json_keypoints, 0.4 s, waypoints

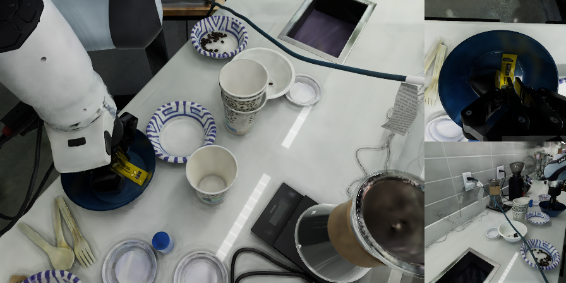R 741 62 40, -3 0 -100, -84 54 3, 12. Camera 959 240 540, -46 1 -89, 1 100 0
{"arm": {"points": [745.5, 62.7, 160.3, 754.9, 53.7, 39.9, 727.6, 71.1, 40.9]}}

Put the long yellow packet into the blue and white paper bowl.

{"arm": {"points": [748.4, 61.3, 152.8, 774.9, 43.4, 32.7, 720.5, 78.6, 32.9]}}
